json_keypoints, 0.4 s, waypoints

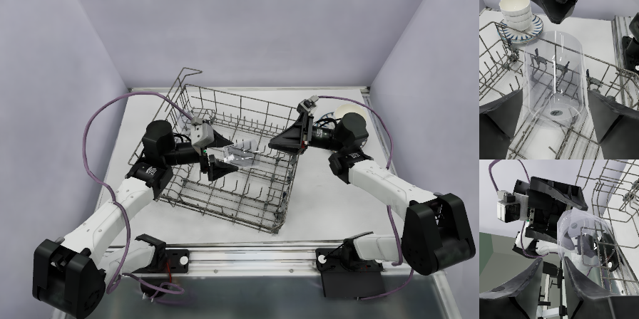R 261 -52 308, 19 98 6, 20 2 -98, 26. L 239 63 274, 17 -98 -8, -98 -18 1, 73. Camera -111 43 856, 50 0 -87, -1 -100 0
{"right": {"points": [238.2, -169.8, 301.6, 256.7, -52.5, 330.6, 265.9, -51.8, 285.9]}, "left": {"points": [218.0, 180.5, 283.7, 193.3, 54.6, 274.0, 284.7, 70.9, 273.3]}}

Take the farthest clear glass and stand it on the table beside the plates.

{"right": {"points": [240.3, -166.8, 298.4, 259.1, -49.4, 326.4, 267.0, -48.9, 281.3]}, "left": {"points": [218.7, 180.2, 285.9, 213.8, 57.8, 276.8, 265.4, 66.9, 277.2]}}
